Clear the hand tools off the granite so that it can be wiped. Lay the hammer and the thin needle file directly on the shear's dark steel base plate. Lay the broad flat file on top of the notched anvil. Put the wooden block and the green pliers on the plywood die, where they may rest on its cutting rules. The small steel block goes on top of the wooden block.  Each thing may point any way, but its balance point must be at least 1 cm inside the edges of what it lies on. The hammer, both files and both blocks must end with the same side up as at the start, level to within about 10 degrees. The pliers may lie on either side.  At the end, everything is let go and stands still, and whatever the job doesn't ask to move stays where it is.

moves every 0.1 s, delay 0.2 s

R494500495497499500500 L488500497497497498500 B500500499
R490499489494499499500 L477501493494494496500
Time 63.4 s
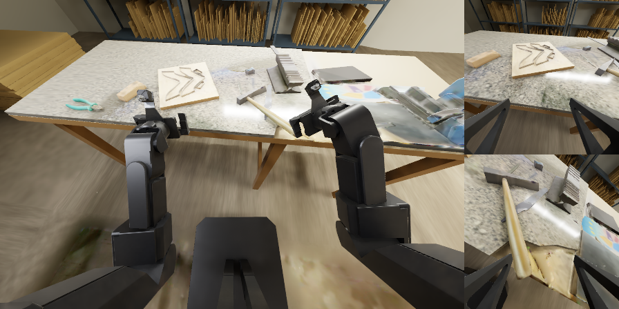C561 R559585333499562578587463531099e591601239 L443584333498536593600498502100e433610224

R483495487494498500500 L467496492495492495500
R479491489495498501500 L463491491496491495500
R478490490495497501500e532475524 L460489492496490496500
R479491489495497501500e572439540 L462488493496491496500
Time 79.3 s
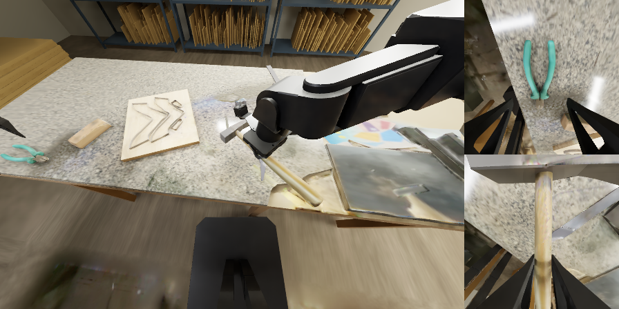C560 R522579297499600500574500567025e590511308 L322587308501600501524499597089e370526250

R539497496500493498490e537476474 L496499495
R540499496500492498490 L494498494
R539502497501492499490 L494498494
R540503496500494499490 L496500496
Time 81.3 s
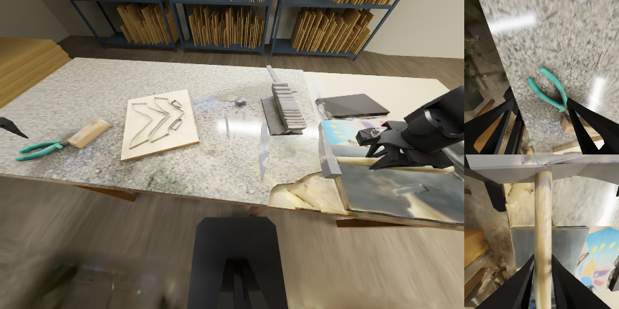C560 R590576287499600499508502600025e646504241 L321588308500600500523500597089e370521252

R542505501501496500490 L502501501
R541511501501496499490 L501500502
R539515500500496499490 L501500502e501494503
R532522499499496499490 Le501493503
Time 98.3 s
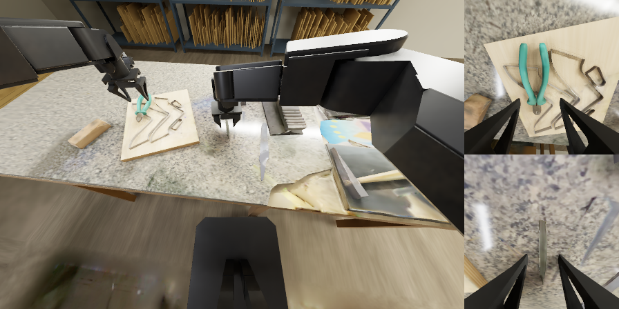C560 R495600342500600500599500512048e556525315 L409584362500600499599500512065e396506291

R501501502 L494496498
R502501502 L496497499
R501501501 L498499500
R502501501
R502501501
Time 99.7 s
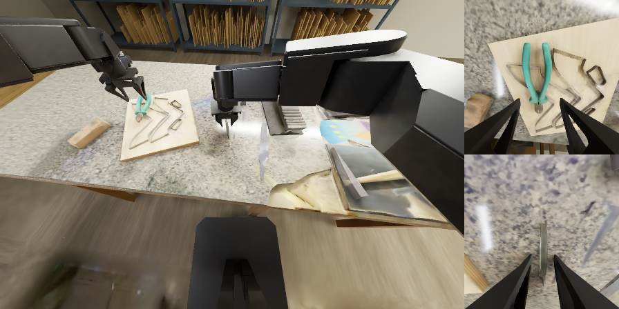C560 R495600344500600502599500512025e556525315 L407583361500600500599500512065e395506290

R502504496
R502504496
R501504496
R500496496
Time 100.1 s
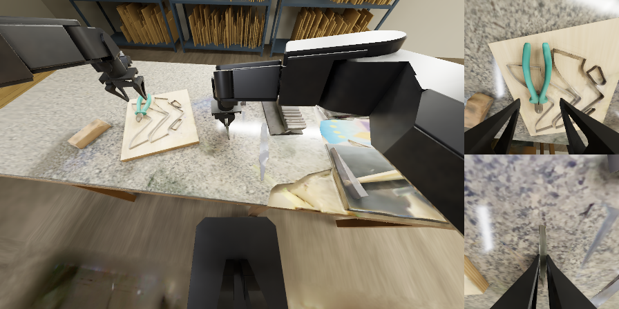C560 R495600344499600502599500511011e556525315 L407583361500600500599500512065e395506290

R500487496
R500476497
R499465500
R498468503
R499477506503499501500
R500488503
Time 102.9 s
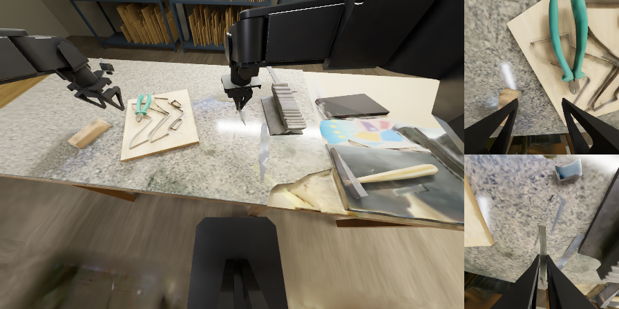C560 R508576340499600500597501524011e573505313 L389583348501600499598499482074e383505276

R534503488501490499500 L464500483501507501506
R536503489501491499500 L465500482500508500500
R537503489501490499500 L464502483501508500500
R536502489500490498500 L463504483501507501500
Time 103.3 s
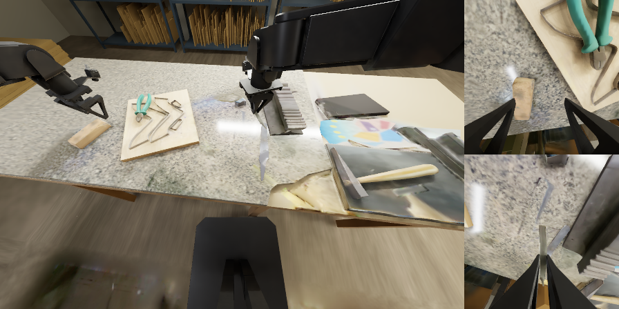C560 R521576335499600500593501536011e587503309 L377583340501600499594499466082e378505268

R536502489500491498500 L469511485500503501500
R535503490501491499500 L476518488499501501500
R536503489501491499500 L486515493
R537503489500492498500e528491479 L492513493498498501500
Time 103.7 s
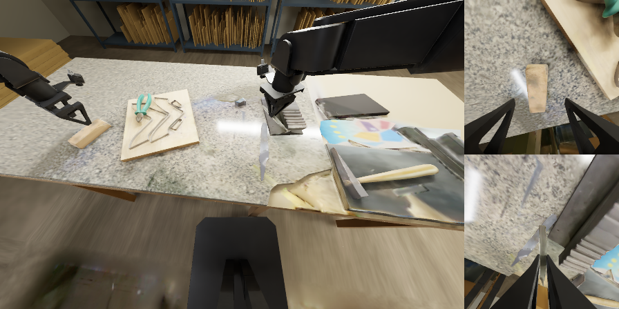C560 R534576331499600500587501549011e600500302 L366584335501600502589500455083e376505264

R536503489500492498500e526490479 L498507498
R535502490501491499500 L499506497
R536503490501491499500 L499506497
R537504489500492499500 L499506497
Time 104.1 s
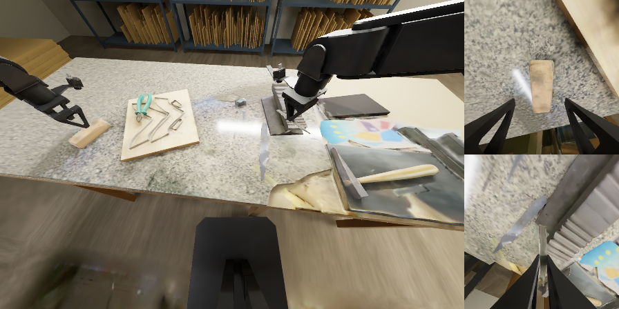C560 R548576327499600500579501561011e612497294 L364586334500600502589501455083e376506265

R535503489500492499500 L500506497
R536503490500492499500 L500503498
R536503490500492499500 L500501500
R537503491500493498500
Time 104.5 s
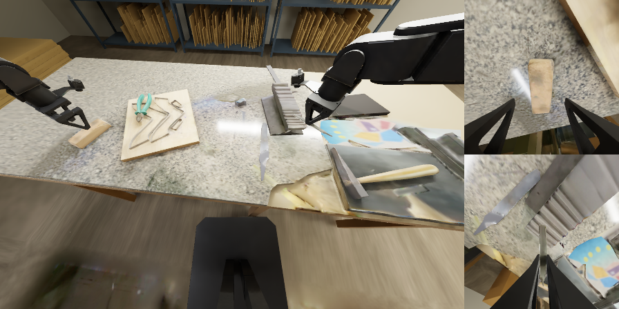C560 R562576323498600500570501571011e623497283 L364587333500600501589500455083e376507265

R537503491500493498500
R537503492501493499500
R539502494501494499500
R540503495500495499500
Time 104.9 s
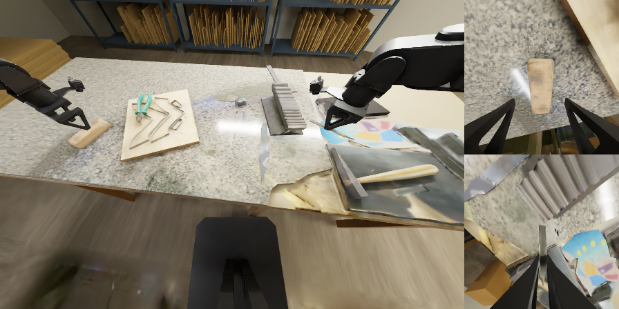C560 R574576317499600500558501581011e632497272 L364587333500600501589500455083e376507265

R540503496500494498500e516511473
R540503495501494498500e515512473
R538507495501495500500
R539511491499495499500
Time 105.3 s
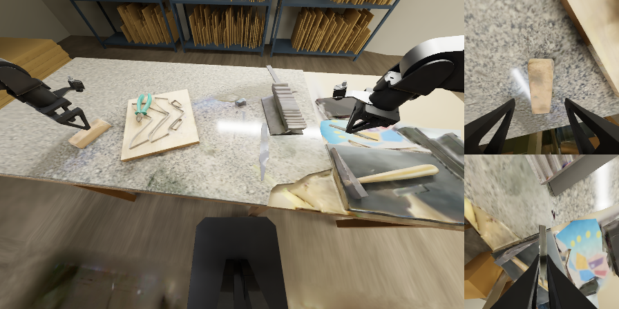C560 R588575314499600501546500589011e638499261 L364587333500600501589500455083e376507265

R538516492498495499500
R537521493499494499500
R533530492498496498500
R528534491497497498500
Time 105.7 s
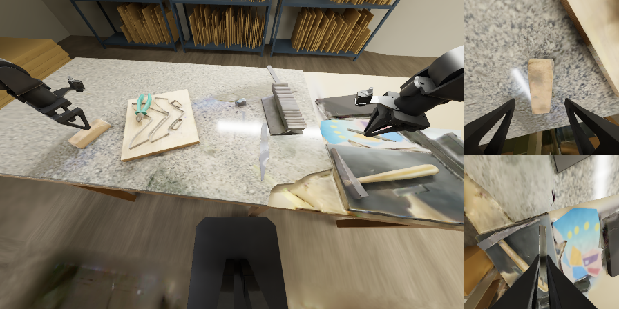C560 R601576311498600503534498594011e642502252 L364587333500600501589500455083e376507265

R517526493497499498500
R512524495497502498500
R508526496
R509528494497501499500e500512505
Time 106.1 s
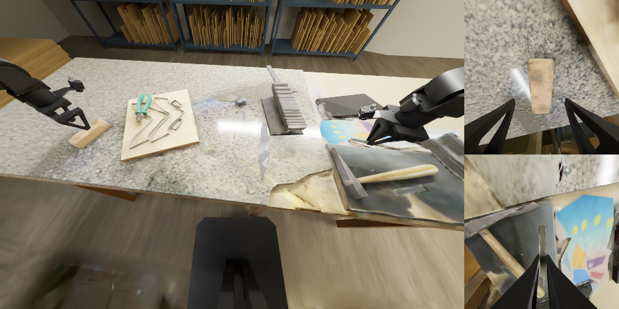C560 R608584310499600502529498596011e643504250 L364587333500600501589500455083e376507265

R507523496497500499500e500511505
R505518499
R505514501
R503514499
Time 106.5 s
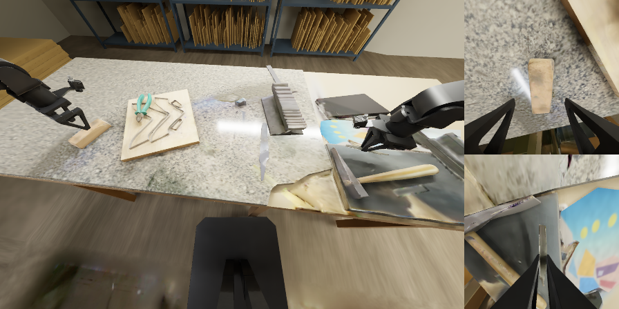C560 R610592309498600501530500595011e643507251 L364587333500600501589500455083e376507265

R504515499
R503514499
R502514499
R501515500
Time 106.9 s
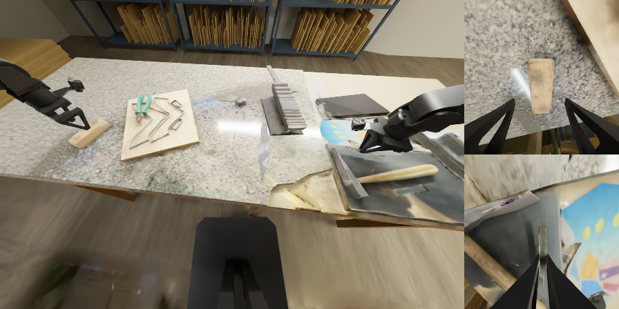C560 R610595309498600501531499595011e643508252 L364587333500600501589500455083e376507265

R501513500
R501510500498499498500
R501508499
R500508499
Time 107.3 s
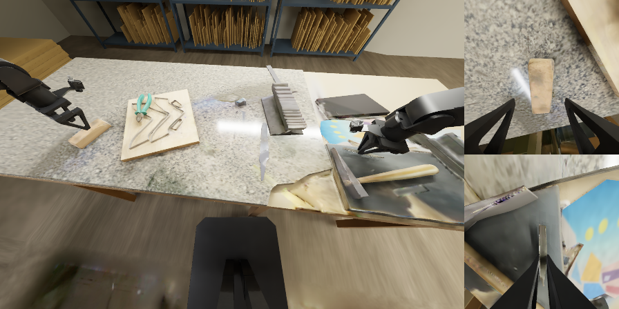C560 R611596309498600502531499595011e643508252 L364587333500600501589500455083e376507265

R500508499
R500508499
R501506499
R501504500
R501502500
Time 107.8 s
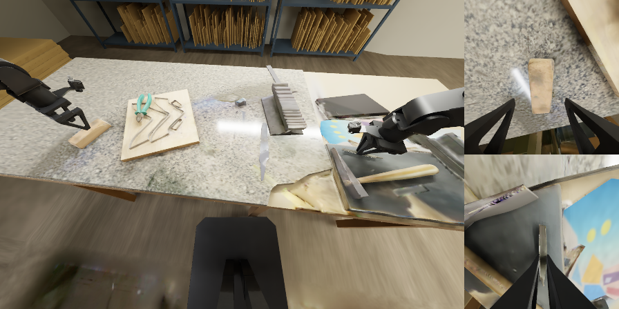C560 R611598309499600501531500595011e643509253 L364587333500600501589500455083e376507265

hold
hold
hold
R500501500500500500525 L499509496
R500501500500500500525 L499516493500498500500
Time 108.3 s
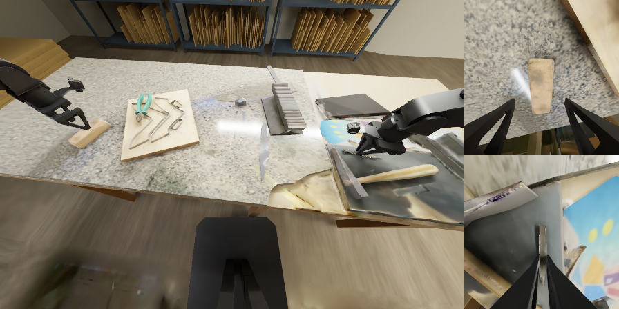C560 R611598309499600500531500595011e643509254 L364587333500600501589500455083e376507265

R500501500500500500517 L498523492
L499524494
R499489500 L500519495
R499477500 L498511497
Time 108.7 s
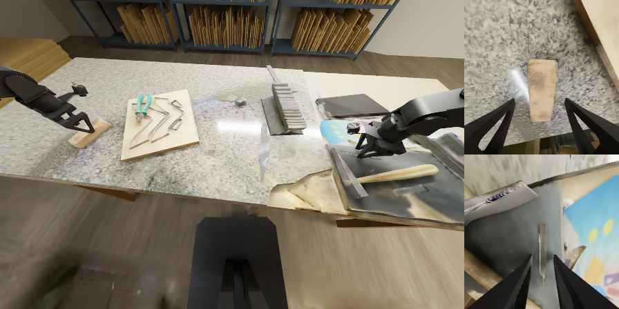C560 R611598309500600500530500595034e643509254 L363593332501600502590500457083e376509265

R497469502 L500505501
R498466505504500501500 L501504501e500506501
R499476501503500502500 L501504500e500506501
R499487499502501502500 L503501503
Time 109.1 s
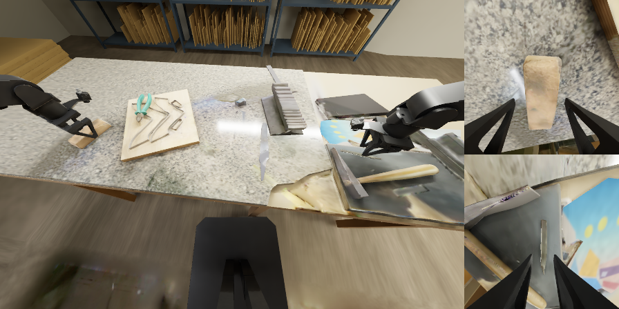C560 R611592309502600498530502595034e643507253 L362597330500600501591500458083e376510266

R499493499 L501498504
R498494500502501502500 L501498504501501500460
R498493500502500502500 L501498503500501500460
R499493499 L501498503500501500460
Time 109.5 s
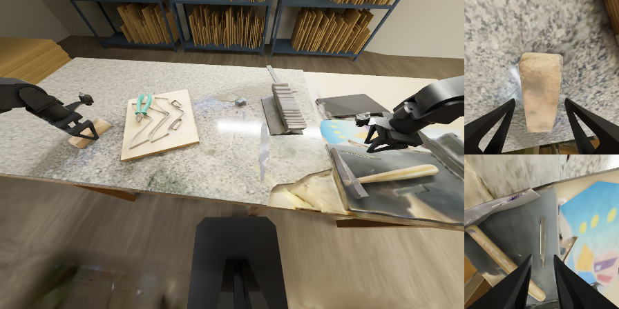C560 R611589309502600498530501596034e643506251 L362598330500600500591500457076e376512266

R499494500 L502499504501500500460
R499495500 L502499503501500500460
R499497500 L502499501500501499460
R499498500 L502499500500501499460
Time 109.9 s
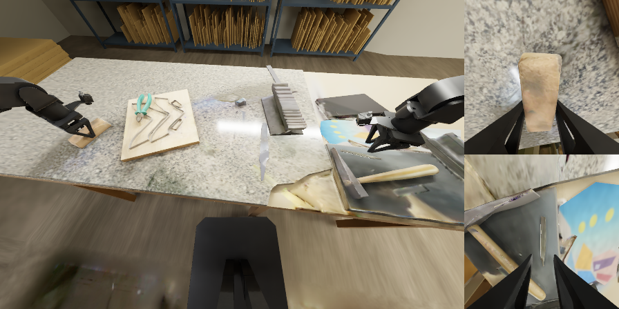C560 R611589308501600499530500595034e643506251 L362598330500600500591500458046e376512266

L500492501
L500487501
L500489501
L502485503
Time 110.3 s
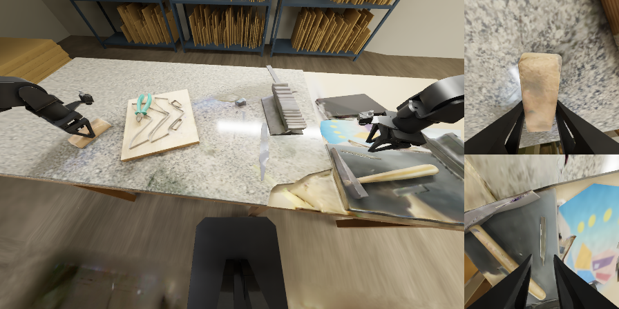C560 R611588308501600500530500595034e644506250 L363598330499600498590500457046e376511266

L502485503
L503486502
L502487500
L502487499
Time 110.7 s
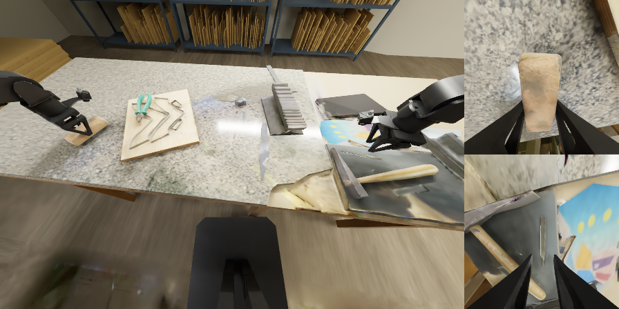C560 R611588308501600500530500595034e644506250 L362594331498600498590501456046e376510266

L502487500
L503488501
L503491500
L503493500
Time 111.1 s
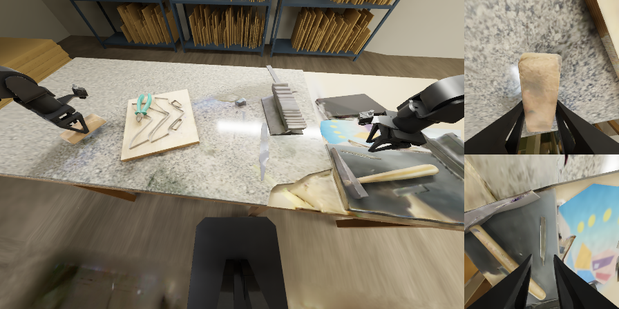C560 R611588308501600500530500595034e644506250 L362592331498600498590501457046e376509265

L502495499
L502495500
L502495500
L502495500
L501496499
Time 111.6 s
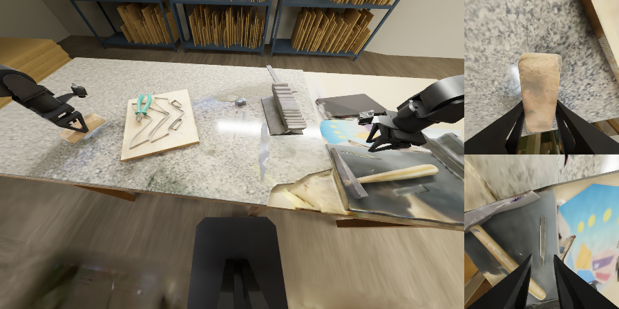C560 R611588308501600500530500595034e644506250 L362591331499600499590500457046e376509264

L501498499
hold
hold
hold
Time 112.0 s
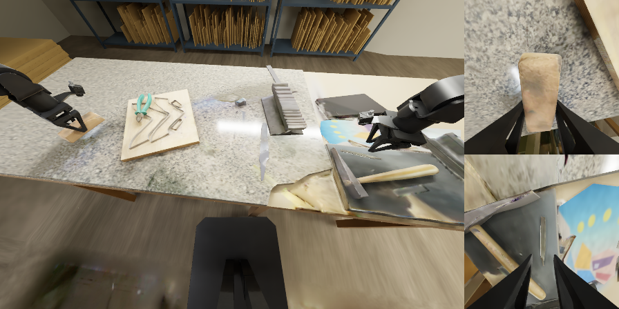C560 R611588308501600500530500595034e644506250 L363590331500600500590500457046e375508263

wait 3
R498489500 L507492500
R496478501 L513484500
R485477505502492500500 L526484501501503500490
R474482505501485500500 L535491501501505500490
R466490504500481500500 L541498498500507499490
R459493508500478500500 L541500498499506500490
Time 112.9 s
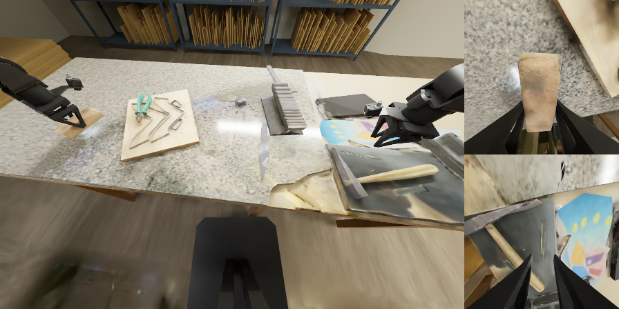C560 R609581309500600500528500596034e644505248 L367584331499600500591500458046e374506260

R460497508500478499500 L538500498500506500490
R462499508501479499500 L539500499500506500490
R462500507501479499507 L538500498500505501490
R462502506500478499506 L540501499500506500490
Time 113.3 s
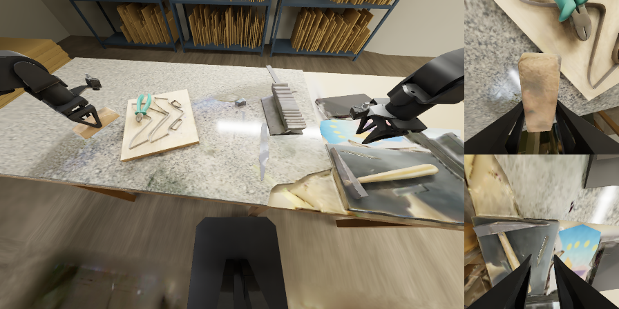C560 R595577310499600499499501600034e640503258 L383584330501600499588499452046e374505259

R461503506500478499509 L541501500500507500490
R461505505500479498507 L541500501500507501490
R461507502499479499510 L544500502500507501490
R461507502498478499507e478510535 L544500501500507500490
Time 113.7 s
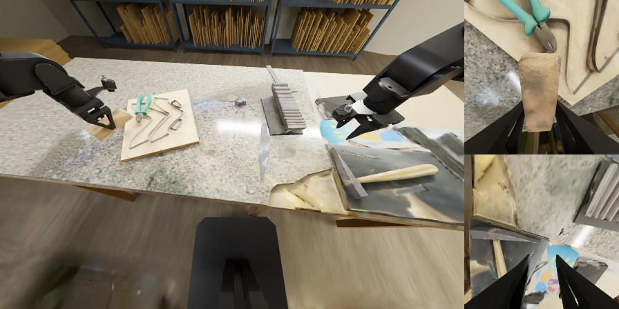C560 R581576313499600502471498596042e634502269 L396584328501600499586499449046e374505260

R462506503499479499510 L543500501500507500490
R460507504499480500507 L542501500500507501490
R462506505499480499510 L543501500500507500490
R461506506499480499507 L543502499500507500490
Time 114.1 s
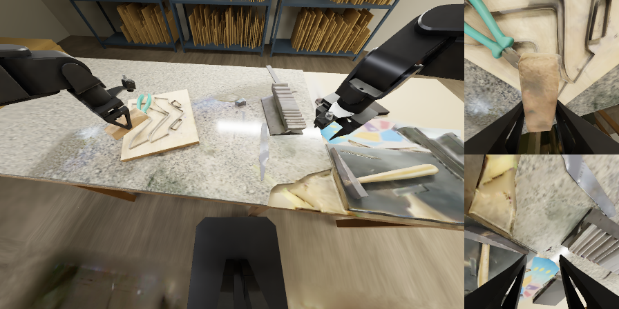C560 R567576313499600501445499583053e626503281 L411583329500600500583500445046e376505265

R462507507500480499509 L542503499499506500490
R462507507500481500507 L543504497499506500490
R462507506499481500500 L543505497499506500490
R461508506499481500500 L543506495499507500490
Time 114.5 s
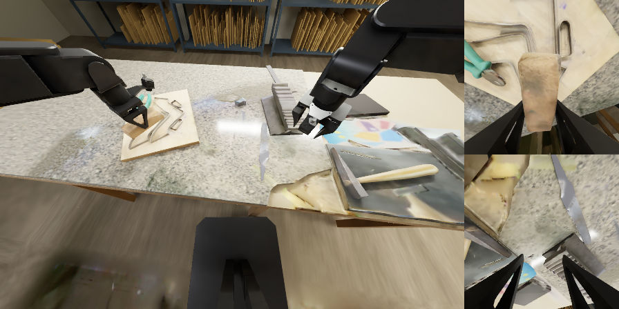C560 R553576315500600501423499564063e616506293 L425583329500600501581500441046e380504271

R460510506499482500500e463517526 L542507496499507500490e521498527
R460512505499482500500e462508524 L542509496498506500490e522499528
R474508503499489500500 L525510494498505502490
R478509501499491500500 L521512496499504501490
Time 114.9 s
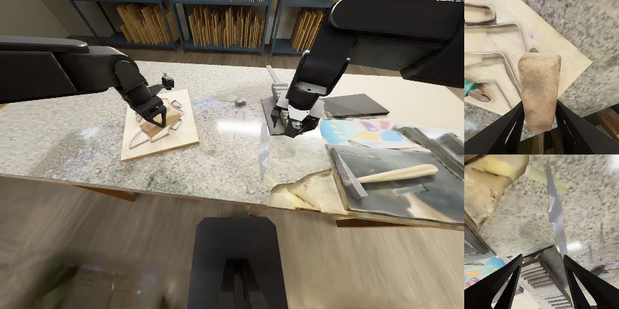C560 R539577317500600501408500540065e604510302 L440582329501600501577500436046e386504279

R480514503499490500500 L519516496499503501490
R476514498499489500500 L521518496498504501490
R482510495500491499500 L516517494497503501490
R491514494499496499500e487495505 L508519493497502501490
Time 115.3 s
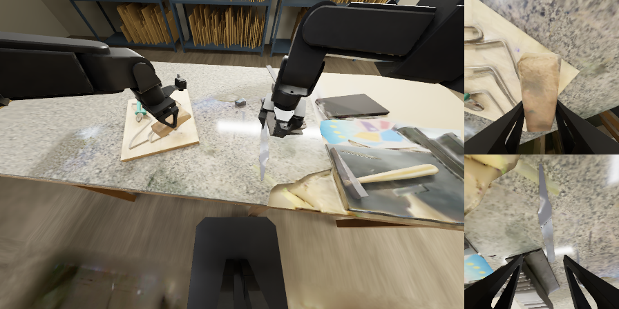C560 R532580320499600501404499529065e597510306 L448583330501600503575501434046e390504284

R494517497e489493504 L504519495
R499515498500497497500 L504519494498501501490
R494509501501497499500 L503518495
R493510498e488490504 L502518496498502502490e508505508
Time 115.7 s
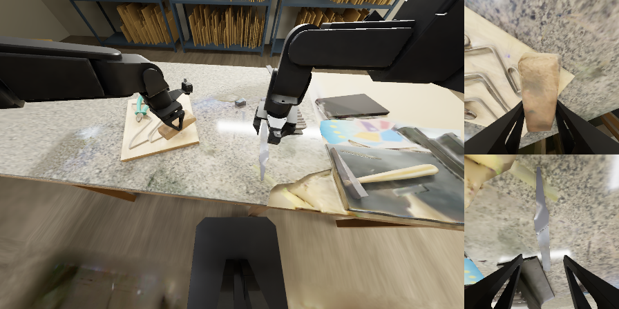C560 R530585318500600498403500525065e593509307 L451586329502600502574500433046e392505287

R493511498e485484504 L503518496498502502490
R500506500502498497500 L501517497498501503490
R497503501 L501516498
R497504497e489490502 L500516497
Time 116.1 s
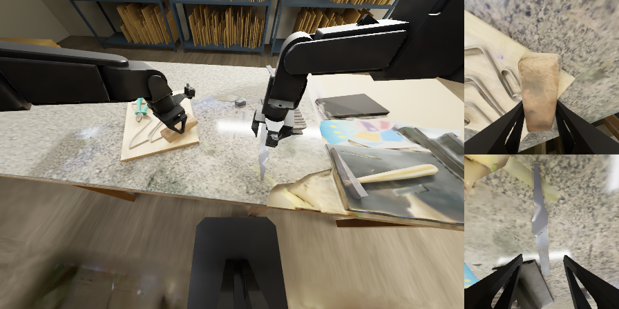C560 R529587318499600499403499525065e591506308 L452589329502600501574500432046e393506288

R497504497e489490502 L499515497
R499501498500497497500 L499512499
R495503497 L499512499
R495503498 L499512499
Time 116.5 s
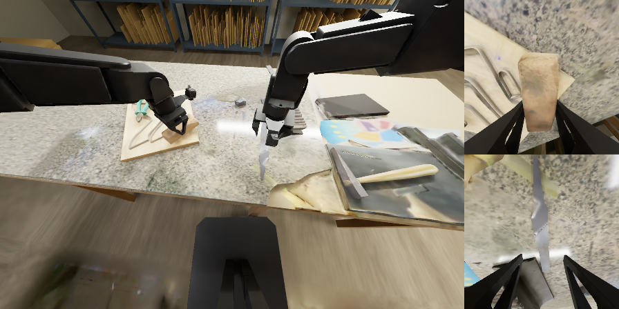C560 R529588319500600500403500525065e590503308 L453590328502600501574499432046e394506289

R498502500 L498509499
L498505501
L499502502
R501502500
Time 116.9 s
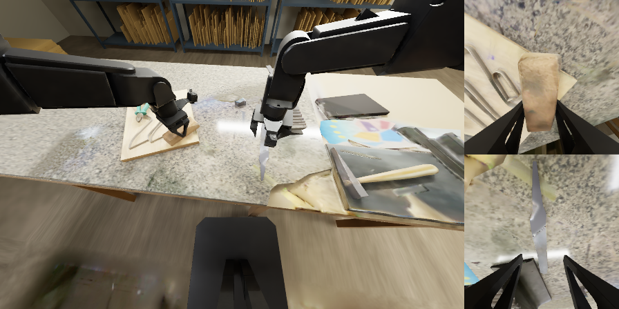C560 R528587318500600500403500523065e588502308 L453592328500600500573500432046e395507290

hold
hold
hold
hold
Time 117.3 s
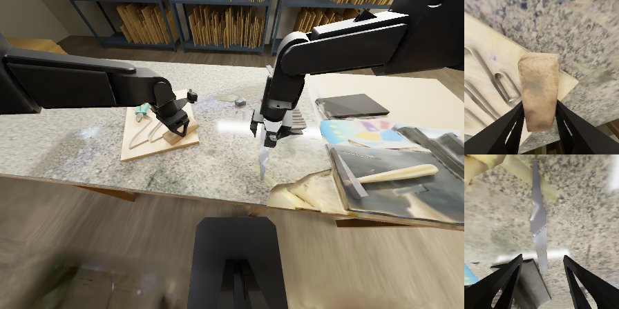C560 R528588318500600500403500523065e588502309 L452593328500600500574500432046e395507290

hold
R502504502505499499500 L500500500500500500529
R504509503509497498500 L500500500500500500529
R505511498509496498500 L500500500500500500525
R505514496508496498500e494497501 L500500500500500500506
R505518493503497498500e493499502 L500491500
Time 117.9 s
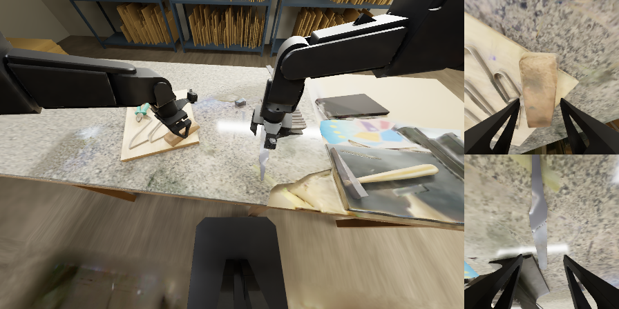C560 R529589321502599511402500520065e588503309 L452593328500600500574500432070e395507290

R506516495501498497500 L500484500
R499509501 L501480500
R500507500 L502482501
R501510498 L504482500
